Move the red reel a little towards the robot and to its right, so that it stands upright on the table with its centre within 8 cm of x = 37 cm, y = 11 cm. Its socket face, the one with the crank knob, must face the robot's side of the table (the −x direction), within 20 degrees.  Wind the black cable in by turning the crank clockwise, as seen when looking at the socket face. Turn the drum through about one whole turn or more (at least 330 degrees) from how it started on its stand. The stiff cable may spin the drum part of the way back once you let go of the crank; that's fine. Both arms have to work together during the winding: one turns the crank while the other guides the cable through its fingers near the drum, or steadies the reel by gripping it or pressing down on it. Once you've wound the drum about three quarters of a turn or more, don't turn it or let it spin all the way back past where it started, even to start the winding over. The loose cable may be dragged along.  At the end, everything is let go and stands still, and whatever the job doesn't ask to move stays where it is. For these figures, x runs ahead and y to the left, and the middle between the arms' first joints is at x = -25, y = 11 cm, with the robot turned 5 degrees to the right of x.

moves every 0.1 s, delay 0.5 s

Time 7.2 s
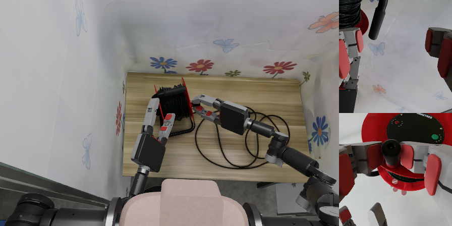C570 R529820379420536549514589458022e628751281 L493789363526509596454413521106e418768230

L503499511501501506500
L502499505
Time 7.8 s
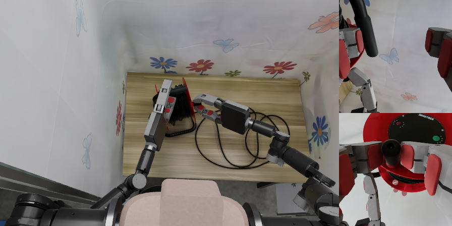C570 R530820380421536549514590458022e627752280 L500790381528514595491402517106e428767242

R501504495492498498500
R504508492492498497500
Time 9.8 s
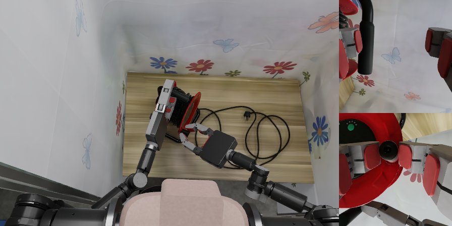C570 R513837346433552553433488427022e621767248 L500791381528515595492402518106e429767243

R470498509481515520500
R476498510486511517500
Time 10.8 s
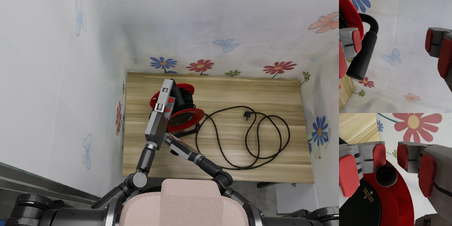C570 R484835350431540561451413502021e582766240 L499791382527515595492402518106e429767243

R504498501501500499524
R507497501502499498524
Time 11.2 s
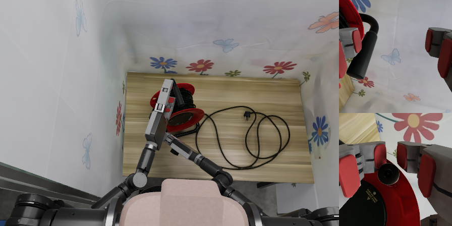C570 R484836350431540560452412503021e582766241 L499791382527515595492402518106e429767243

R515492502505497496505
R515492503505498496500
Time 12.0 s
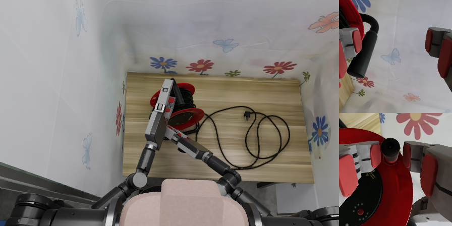C570 R493831352432540561445417492040e591769239 L499791382528515595492402518106e429767243

R500500500500500499506
R500500500500500500505
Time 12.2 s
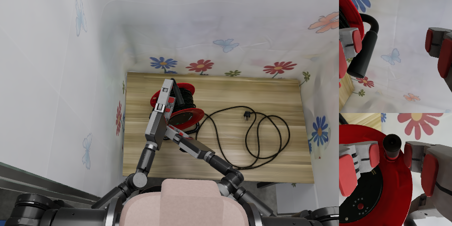C570 R494830353431539561444417491033e592769239 L499791382528515595492402518106e429767243

hold
hold
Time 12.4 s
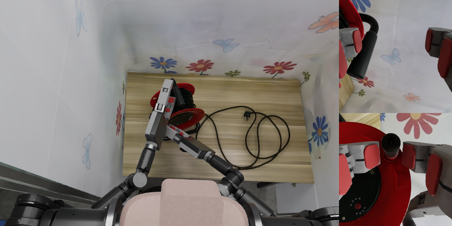C570 R494830353431539561444417490023e593769239 L499791382528515595492402518106e429767243

hold
hold
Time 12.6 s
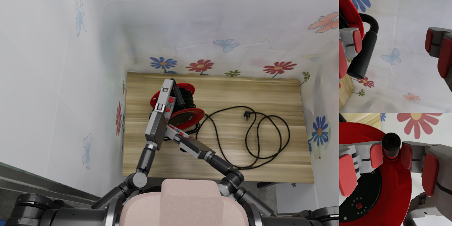C570 R494831352431540561444418491031e593769239 L499791382528515595492402518106e429767243

hold
R500500500500500500494
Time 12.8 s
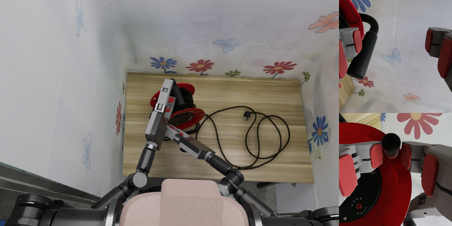C570 R494830353431539561444418490029e593769239 L499791382528515595492402518106e429767243

R499500500500500500494
R500500500500500500505
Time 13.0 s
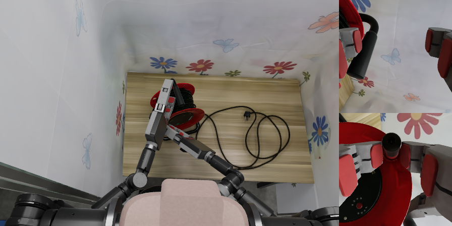C570 R494830353431539561444418490030e593769239 L499791382528515595492402518106e429767243

hold
hold
hold
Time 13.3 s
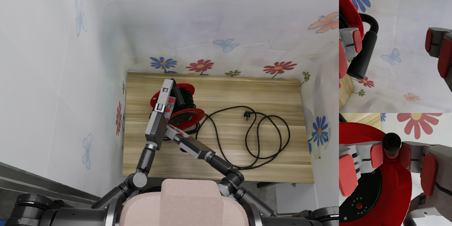C570 R494830353431539561444417490022e593769239 L499791382528515595492402518106e429767243

hold
hold
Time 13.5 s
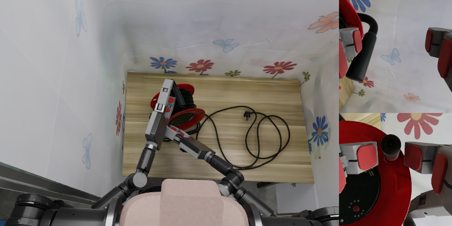C570 R494831352431539561444418490019e593769239 L499791382528515595492402518106e429767243

hold
hold
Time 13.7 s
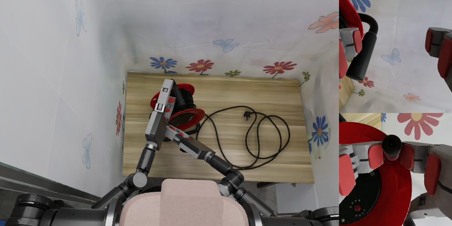C570 R494831352431539561444418490020e593769239 L499791382528515595492402518106e429767243

hold
hold
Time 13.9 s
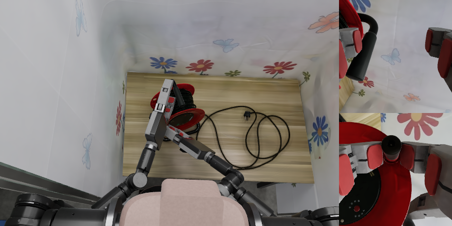C570 R494831352431539561444418490021e593769239 L499791382528515595492402518106e429767243

R498500501
R496500502
R494500505
R491499507
R493499506
R495500503
R497499501
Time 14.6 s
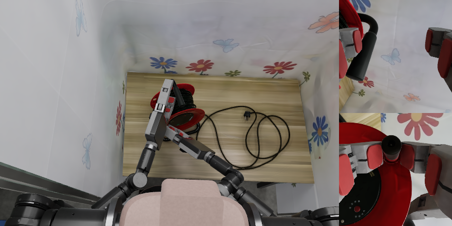C570 R494831352431540561444418490021e592769240 L499791382528515595492402518106e429767243

hold
hold
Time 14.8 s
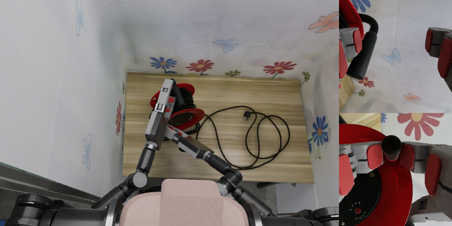C570 R492831353431540561444418491021e591769241 L499791382527515595492402517106e429767243

hold
L496500496500499500500
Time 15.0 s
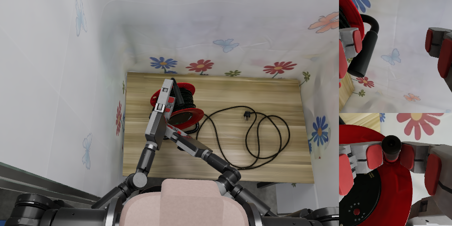C570 R491832355431540561444417491021e590768242 L499791382527515595492402517106e429767243

L493500493500498500500
L492494494501497500500
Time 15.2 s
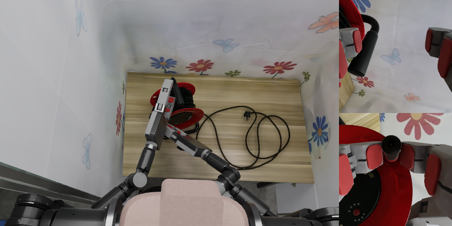C570 R491832355431540561444417491021e589768242 L499791382527515595492402517106e429767243

L492487495502496501500
L498480499504497503500
L502476503505499503500
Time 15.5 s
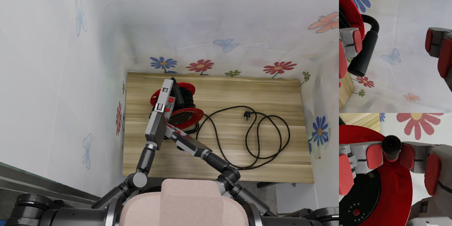C570 R491832355431540561444417491021e589768242 L499790381527515595491402517106e429767242

L515484507503503503500
L527492508502506503500
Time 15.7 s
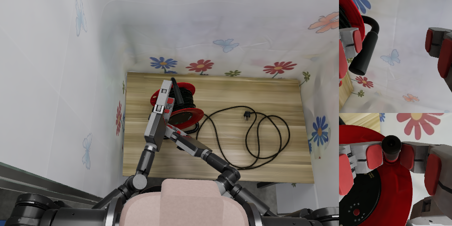C570 R491832355431540561444417491021e589768242 L498790380526514596491402517106e429767241

L528499508501506503500
L525504508499506504500
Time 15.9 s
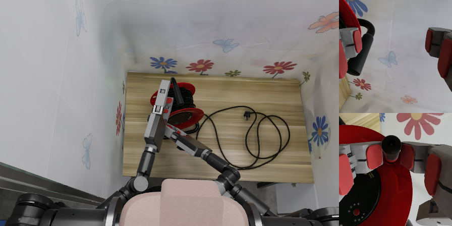C570 R491832355431540561444417491021e589768242 L497785379523512597492401514106e431766239

L514512506497504503500
L504518505496501502500e501499507
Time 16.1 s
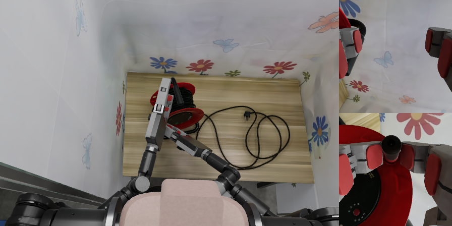C570 R491832355431540561444417491021e589768242 L498782380523510597493401511106e432766240

L501517503496501502500
L500512502497501501500
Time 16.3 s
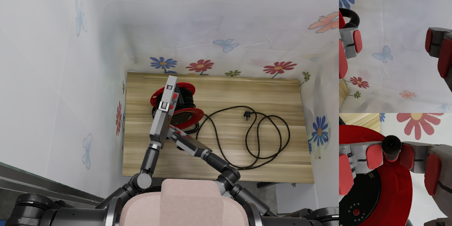C570 R491832355431540561444417491021e589768242 L504780382528509596496401510106e433765243

L499507500
L499508500
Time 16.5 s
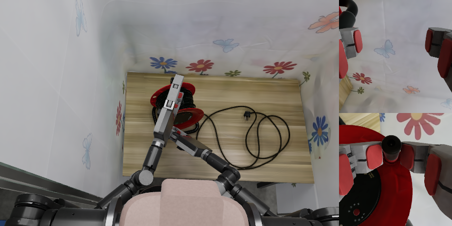C570 R491832355431540561444417491021e589768242 L510782384532511594499401512106e434765246

L498506500
L498504500
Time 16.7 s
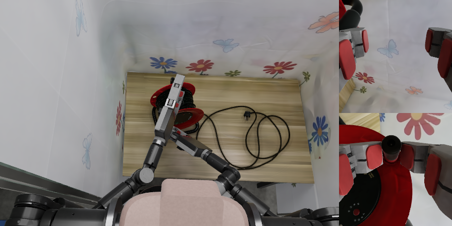C570 R491832355431540561444418491021e589768242 L511785385532514594500401515101e434765247

L498503499
L499502499
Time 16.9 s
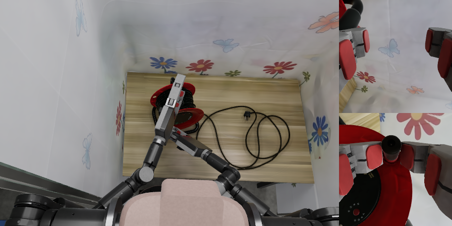C570 R491831355431540561444418491021e589768242 L511785385532514594500401515100e435764247

L499502499e499500505
Le499500505
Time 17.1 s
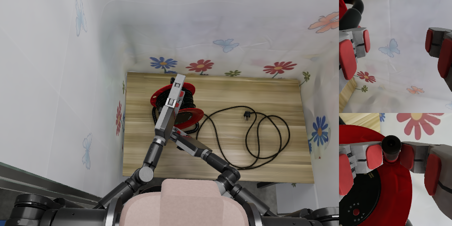C570 R491831355431540561444418491021e589768242 L511785385532515593499401516100e435764246

hold
L500502500
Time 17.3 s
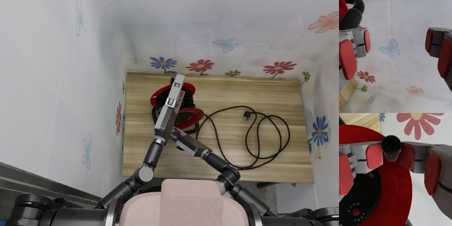C570 R491831355431540561444418491021e589768242 L510785385532515593499401516100e435764246

L499502500
hold
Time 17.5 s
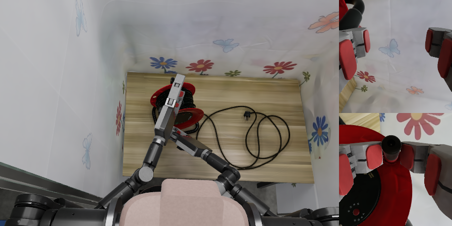C570 R491831355431540561444418491021e589768242 L510785385532515593498401517101e435764246

L499502499
hold
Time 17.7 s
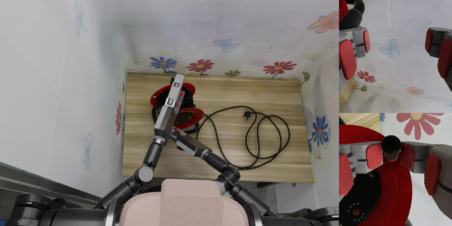C570 R491831355431540561444418491021e589768242 L510785384532515593499401516101e434765246

L500502499e503499503
Le503499503
R502495502497503511500 L499501500
R504490502494505522500 L499500500
R513484505493504522500 L499500499
R519479507493503520500 L499500499500499501500
R527476510496503516500
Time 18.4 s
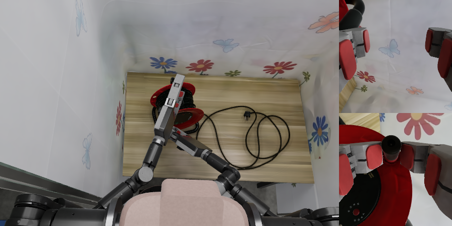C570 R491831355431540561444418491021e590768243 L510785384532515593499401516101e434765246

R533478512497503512500
R538484513498503505500
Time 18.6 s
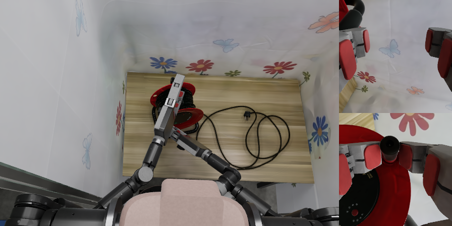C570 R491828356428529563459409496021e595769246 L510785385532515593500401516101e435765246

R540490513500503498500
R541499512502503493500
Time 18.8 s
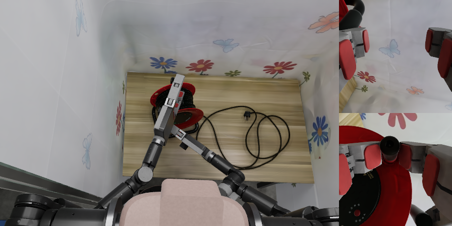C570 R495823357426521564475403502021e603769250 L510784384532515594500401516102e435764246

R542507511504503489500
R540513511505502488500
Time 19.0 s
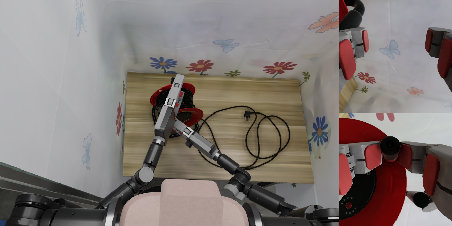C570 R499819359425516565482402504021e608769252 L510784384531515594500401516102e435764246

R538519510504502488500
R534527508504501489500
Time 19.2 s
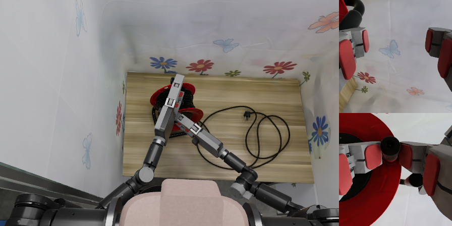C570 R509815362427515567484401505021e615768250 L510784384531515594500401516102e435764246

R530532506503501491500
R523538504503500491500
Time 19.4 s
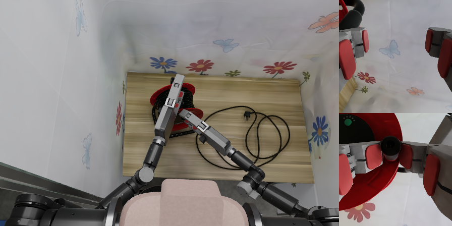C570 R519816365430519569477403503021e619768248 L510784384531515594500401516102e435764246

R516541501502500493500
R507544498502499492500
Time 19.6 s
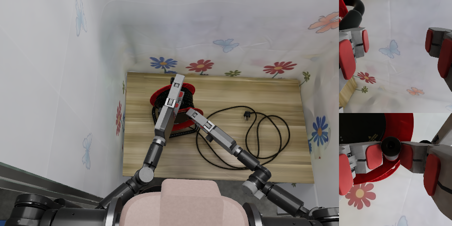C570 R525818366432522570470405501021e621768247 L510784384531515594500401516102e435764246

R501544497502498490500
R492542494502497486500
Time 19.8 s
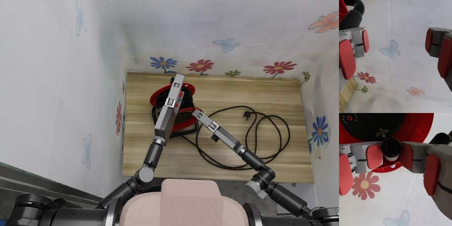C570 R534827368435526571461408499021e623767248 L510784384531515594500401516102e435764246

R485539492503495483500
R477534491502494484500e472502503
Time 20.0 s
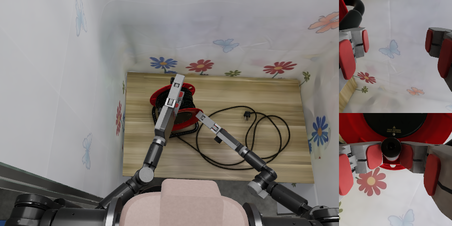C570 R537833368436528571457410497021e622767250 L510784384531515594500401516102e435764246

R472531489500494484500
R465522488499495486500
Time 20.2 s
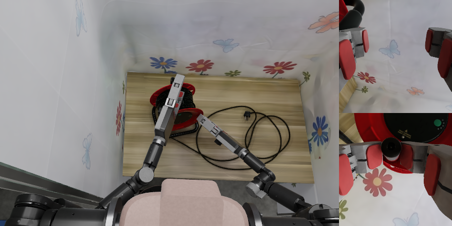C570 R538845367438532571449414494021e618767254 L510784384531515594500401516102e435764246

R461515488498495489500
R459507488497496494500
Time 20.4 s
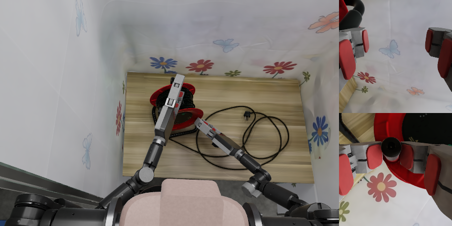C570 R536852366439538570441420492021e613767256 L510784384531515594500401516102e435764246

R456500488496497498500
R459494489496498502500
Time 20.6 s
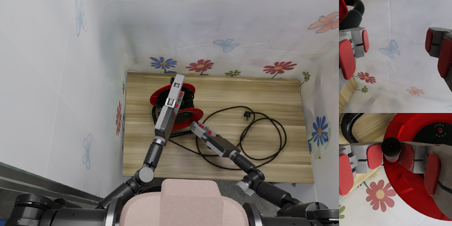C570 R529861363442547566429431487021e605767256 L510784384531515594500401516102e435764246

R458485490497500505500
R463478491498501508500
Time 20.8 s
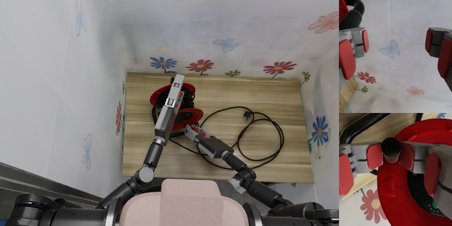C570 R522865360444554563423437486021e596767255 L510784384531515594500401516102e435764246

R466472492498503511500
R474468494499504514500
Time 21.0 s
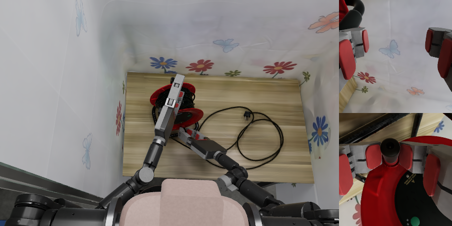C570 R513866357444557560422439485021e589766255 L510784384531515594500401516102e435764246

R478462497499506517500
R487461498499507519500
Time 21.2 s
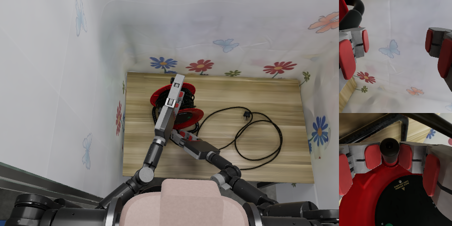C570 R504864355442557558424436486021e584764254 L510784384531515594499401516102e435764246

R493459500498509521500
R502460502497508521500
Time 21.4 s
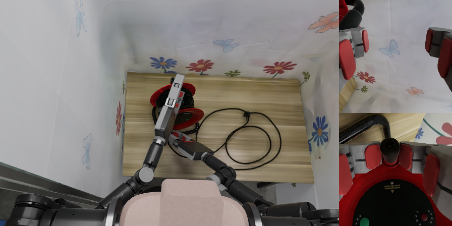C570 R495858353438553558429430488021e582764252 L510784384531515594499401516102e435764246

R508460504496507522500e528507503
R517464506496505519500e532506504
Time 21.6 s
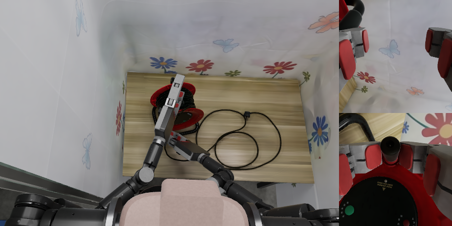C570 R491849353435544561439422491021e584766250 L510784384531515594500401516102e435764246

R523467508496504515500
R529473511497503511500
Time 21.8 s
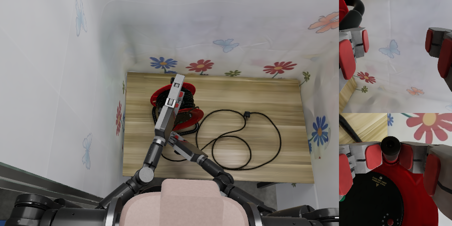C570 R489842354433536565448414495021e586767248 L510784384531515594500401516102e435764246

R534477512497502509500
R538485512498501506500
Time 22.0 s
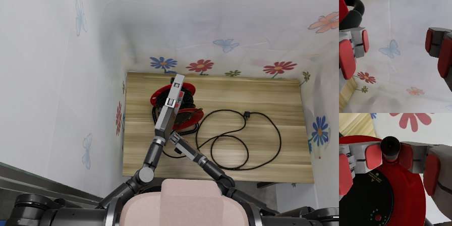C570 R491831355432524570468405502021e592768247 L510784384531515594500401516102e435764246

R541489513500500504500
R541500512
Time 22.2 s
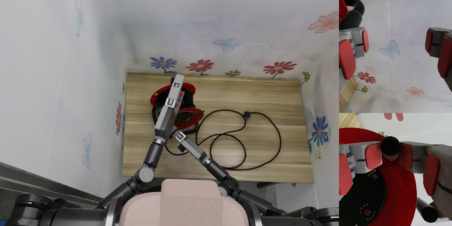C570 R495823357432517571480402505021e598769247 L510784384531515594500401516102e435764246

R542507513500500500500
R535513510
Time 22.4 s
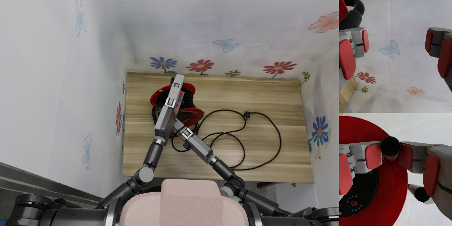C570 R500819359432514572486401506021e603770246 L510784384531515594500401516102e435764246

R531516508500501500500
R521514505
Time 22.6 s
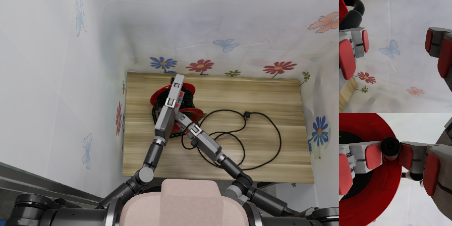C570 R509815362432512572491401508021e611769247 L510784384531515594500401516102e435764246

R511510502500501498500
R505505501e497502496
